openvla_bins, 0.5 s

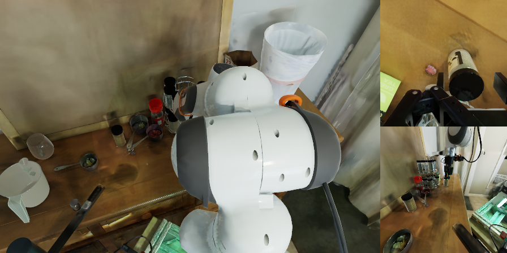R 69 36 1014, -9 58 81, -65 58 -49, 66. Camera 898, 2 -63 -78

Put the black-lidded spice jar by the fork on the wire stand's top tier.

128 128 128 128 128 128 192
